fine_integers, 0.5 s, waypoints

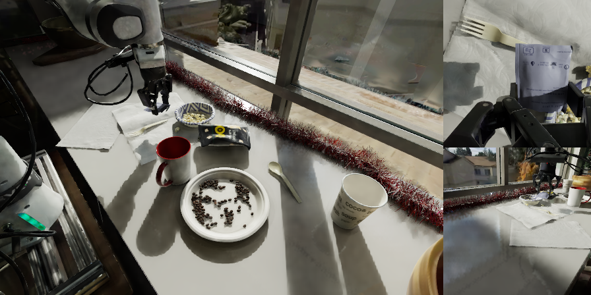R 427 71 85, 0 1 -100, 93 38 0, 56. Camera 141 -537 490, 51 54 -67, 74 -68 1
42664,7124,8513,-17480,-26028,-113,5619

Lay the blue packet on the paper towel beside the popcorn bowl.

51455,16140,7965,-17643,-25907,41,3836
